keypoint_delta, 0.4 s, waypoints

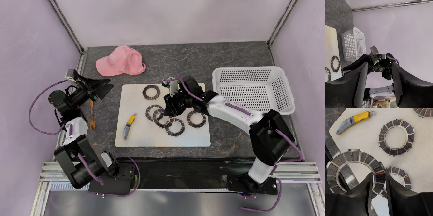R -29 819 400, -74 63 23, 55 36 75, 21. L -261 662 455, 70 -5 72, 2 -100 -9, 40. Camera 945, -6 89 45, 100 6 0

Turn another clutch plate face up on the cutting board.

R444515499569565463531538441 L487501501494497505495506503
